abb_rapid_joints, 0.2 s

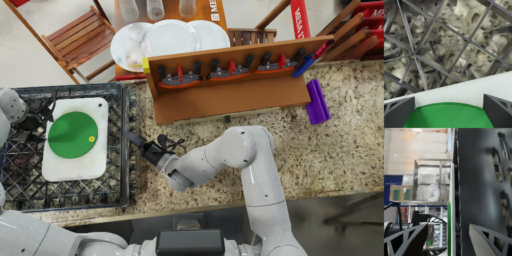R joints 7 -99 -56 -102 -133 -29 70, 375 229 112, 59 81 1, 1 0 -100, 39. L joints -54 -42 93 -70 140 25 63, 400 521 121, -1 0 -100, 99 -17 -1, 75. Camera 137 4 974, 30 -1 -95, 0 -100 1
T_ROB_R: MoveAbsJ [6.9,-98.9,-55.6,-102.5,-133.3,-28.9,70.2], vmax, fine, tool0;
T_ROB_R: g_MoveTo 39.3;
T_ROB_L: MoveAbsJ [-54.0,-42.4,93.5,-70.5,140.1,25.5,62.8], vmax, fine, tool0;
T_ROB_L: g_MoveTo 75.3;

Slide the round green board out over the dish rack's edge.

T_ROB_R: g_MoveTo 40.4;
T_ROB_L: MoveAbsJ [-53.6,-42.2,93.5,-70.9,140.4,25.2,62.2], vmax, fine, tool0;
T_ROB_L: g_MoveTo 75.6;
